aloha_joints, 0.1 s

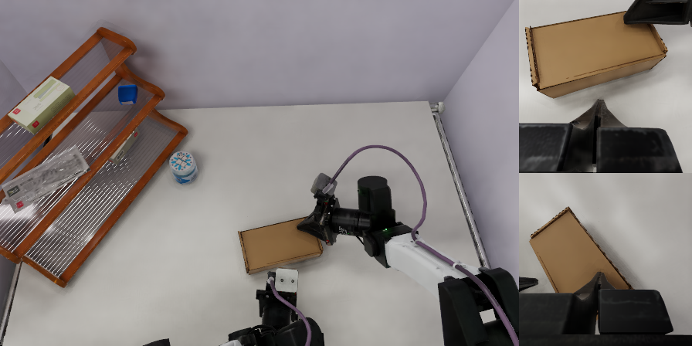R joints 11 102 49 11 -51 -22, 358 -108 70, 31 85 -42, 88 -42 -20, 0. L joints -74 111 50 19 -57 -40, 237 -51 43, 92 -16 -36, -14 -99 7, 0. Camera 58 13 918, 46 -3 -89, -4 -100 1
[-1.286, 1.929, 0.880, 0.327, -1.002, -0.701, 0.00, 0.197, 1.779, 0.848, 0.198, -0.886, -0.382, 0.00]

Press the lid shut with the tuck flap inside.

[-1.307, 1.875, 0.848, 0.286, -1.021, -0.728, 0.00, 0.197, 1.779, 0.848, 0.198, -0.886, -0.382, 0.00]
